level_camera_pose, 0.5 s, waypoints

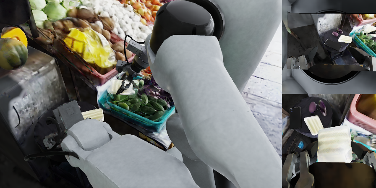R -108 670 811, -57 82 5, 11 1 99, 91. L -240 548 457, -46 61 64, 82 2 57, 98. Camera 687, 0 66 75, 100 0 0
R473668453443582505511501599091 L440637364454561564582502557098

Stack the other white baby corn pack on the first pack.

R442677430444582485476501597076 L440637364454561564582501557098
